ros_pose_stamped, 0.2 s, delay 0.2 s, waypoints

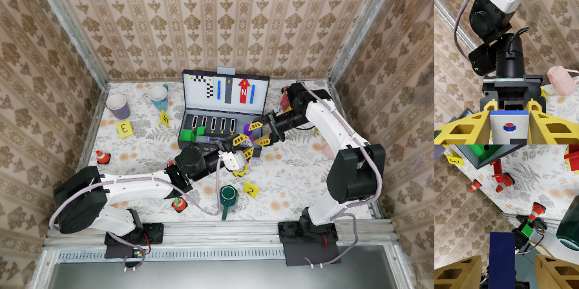R 279 -117 215, -8 84 -54, -65 -46 -61, 40. L 205 -81 283, 45 -89 10, -69 -42 -59, 27. Camera -159 8 901, 51 0 -86, -1 -100 -1
right_pose: {position: {x: 0.2790, y: -0.1173, z: 0.2151}, orientation: {x: -0.829, y: 0.288, z: 0.200, w: 0.435}}
right_gripper: {position: 0.0397}
left_pose: {position: {x: 0.2049, y: -0.0814, z: 0.2834}, orientation: {x: 0.436, y: -0.510, z: 0.722, w: 0.172}}
left_gripper: {position: 0.0273}

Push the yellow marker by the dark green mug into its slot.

right_pose: {position: {x: 0.2506, y: -0.1295, z: 0.2102}, orientation: {x: -0.893, y: 0.157, z: 0.107, w: 0.409}}
right_gripper: {position: 0.0407}
left_pose: {position: {x: 0.2043, y: -0.0591, z: 0.2788}, orientation: {x: 0.438, y: -0.503, z: 0.724, w: 0.175}}
left_gripper: {position: 0.0166}
